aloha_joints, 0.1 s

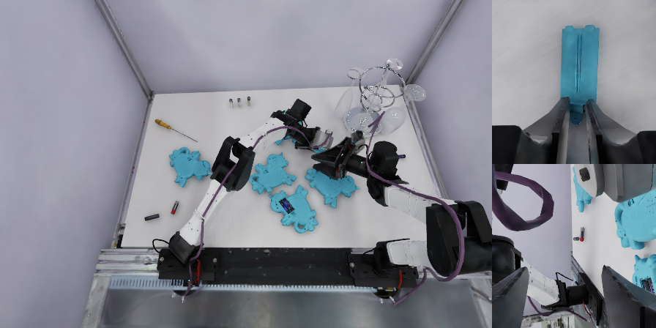R joints 8 76 25 34 -48 71, 286 -109 169, 52 83 -20, -2 -22 -97, 57. L joints -39 151 131 -39 38 70, 431 -134 22, -7 -74 -67, -88 36 -31, 14. Camera -152 50 934, 48 8 -87, 4 -100 -6
[-0.673, 2.628, 2.287, -0.680, 0.665, 1.225, 0.16, 0.143, 1.323, 0.437, 0.599, -0.830, 1.231, 0.66]

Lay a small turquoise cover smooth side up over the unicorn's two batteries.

[-0.672, 2.533, 2.255, -0.654, 0.629, 0.995, 0.00, 0.143, 1.323, 0.437, 0.599, -0.830, 1.231, 0.66]
